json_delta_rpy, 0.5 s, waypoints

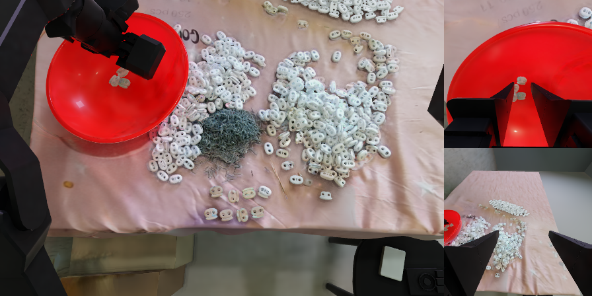R 352 -223 286, 78 1 -63, 2 -100 0, 86. L 507 237 55, 22 -5 -97, -45 -89 -6, 29. Camera 185 18 555, 27 7 -96, 2 -100 -7

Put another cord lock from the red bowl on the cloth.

{"right": {"position": {"x": -0.1, "y": 0.2, "z": -0.2}, "rotation": {"roll": 0.0, "pitch": 0.0, "yaw": 0.1}}, "left": {"position": {"x": 3.0, "y": -0.3, "z": -36.8}, "rotation": {"roll": -0.6, "pitch": -0.3, "yaw": 0.7}, "grip": 0.35}}
